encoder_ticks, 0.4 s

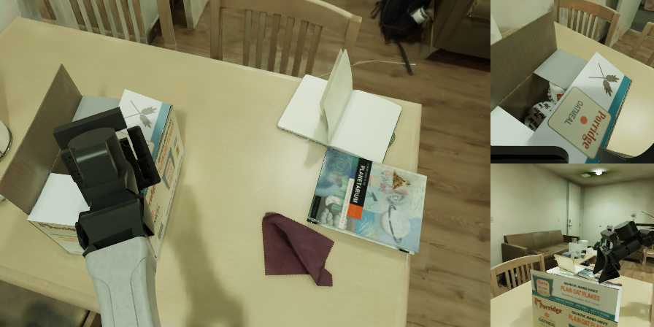R joints 36 101 93 -23 -3 -2, 408 302 231, 66 54 -52, 64 -77 1, 71. Camera 145 0 814, 50 14 -85, 27 -96 0
2454,3200,3102,1788,2013,2021,71

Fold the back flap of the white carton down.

2463,3232,3072,1854,2022,2011,71
